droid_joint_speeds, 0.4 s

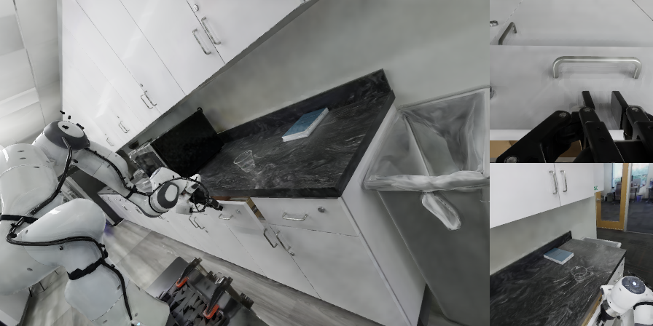R joints 65 42 -21 -129 29 184 18, 479 332 -71, 37 2 -93, -6 100 0, 25. Camera 120 -692 382, 50 81 -30, 62 -58 -53

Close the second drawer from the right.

[-0.02, 0.04, -0.02, 0.08, -0.02, -0.04, -0.01, 0.72]
